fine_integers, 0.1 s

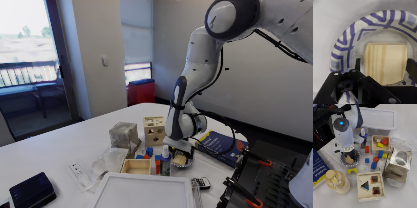R 484 -67 13, 0 0 -100, 98 19 0, 74. Camera 153 514 590, 61 -71 -36, -76 -65 -1
48437,-6667,1271,19975,24210,-24,7376

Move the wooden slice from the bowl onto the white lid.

48428,-6610,1118,19984,24228,-38,7057
